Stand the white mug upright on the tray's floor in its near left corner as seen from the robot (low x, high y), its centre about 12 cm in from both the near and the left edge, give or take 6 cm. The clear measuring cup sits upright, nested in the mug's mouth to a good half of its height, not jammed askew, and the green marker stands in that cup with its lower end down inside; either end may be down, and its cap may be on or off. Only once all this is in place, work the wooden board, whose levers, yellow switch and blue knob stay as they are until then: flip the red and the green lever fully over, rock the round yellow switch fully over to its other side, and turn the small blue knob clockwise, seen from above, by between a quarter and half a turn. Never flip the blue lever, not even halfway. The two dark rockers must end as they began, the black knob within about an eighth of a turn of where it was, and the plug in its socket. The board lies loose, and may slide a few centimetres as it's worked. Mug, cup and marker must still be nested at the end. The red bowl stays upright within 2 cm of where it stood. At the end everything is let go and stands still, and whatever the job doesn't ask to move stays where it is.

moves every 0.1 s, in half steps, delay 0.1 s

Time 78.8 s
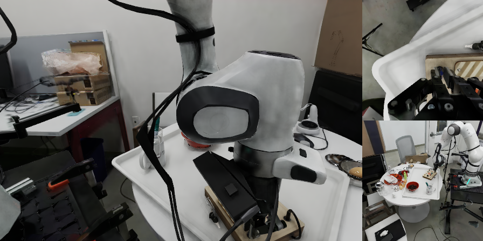C523 R529590315500600500472500596011e474428313

R498500501498628501490
R498500501498642501490
R498500501500650503490
R498500501500652503490
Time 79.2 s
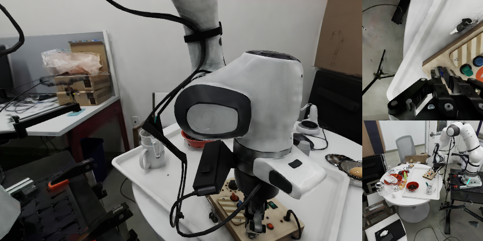C523 R529590315501600500535499594011e473429318

R498500501500654503490
R498500501500654503490
R498500501500656503490
R498500501501646504490
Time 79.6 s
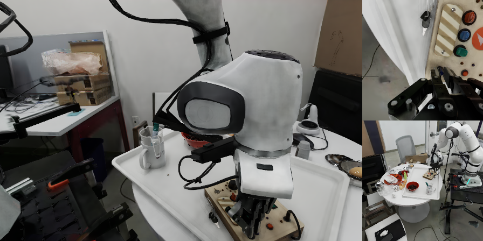C523 R530590315501600500591499541011e471430325

R498500501501636504490
R498500501500610503490
R497500502500590503490
R497500502501556502490
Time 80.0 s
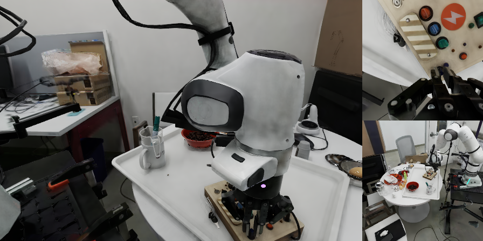C523 R530590315501600499597499477011e469432332

R497500502501532502490
R497500502501514502490
R498500504501508502490
R498500504
